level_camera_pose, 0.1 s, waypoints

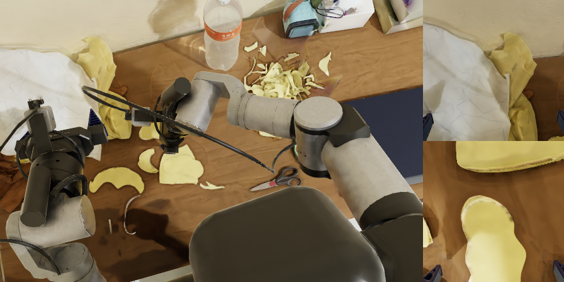R -127 1162 247, -43 90 0, 0 0 100, 91. L -294 905 213, -16 59 79, 98 0 20, 103. Camera 1183, 0 98 18, 100 0 0
R468790312457590500500500600091 L427726303484559579598500520103

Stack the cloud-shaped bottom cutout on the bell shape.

R468791312456590501502500600092
